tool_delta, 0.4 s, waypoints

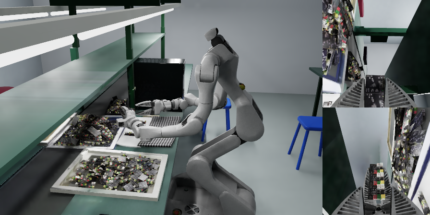R -159 698 1870, -91 -2 -41, -1 100 -1, 53. L -258 696 1846, -43 -4 90, 1 -100 -5, 38. Base. Camera 841, 0 34 94, 100 0 0

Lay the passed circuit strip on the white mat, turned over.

R498505531502504503501 L500500500500500500496 B500500500
